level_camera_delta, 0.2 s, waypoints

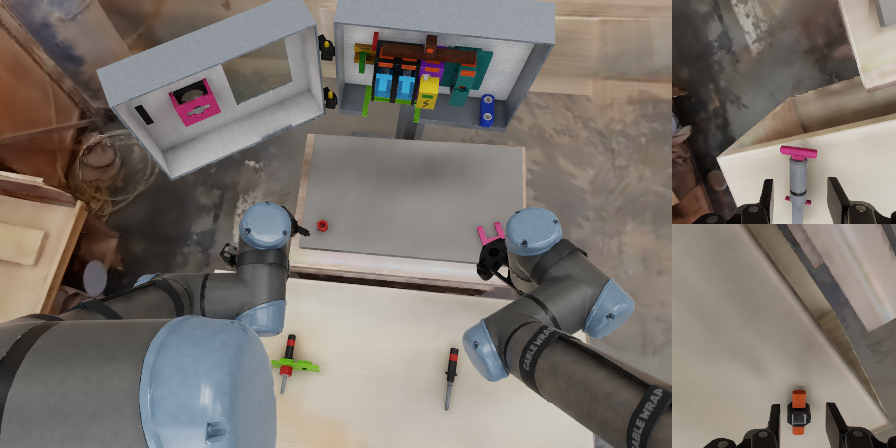R 358 937 159, 31 92 -23, 67 -4 74, 34. L -206 954 245, -26 97 0, 88 24 -42, 40. Camera 1769, -3 94 35, 100 3 0

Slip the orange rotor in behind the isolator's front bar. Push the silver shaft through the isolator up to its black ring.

R513536490499500499499 L491536498500500500501
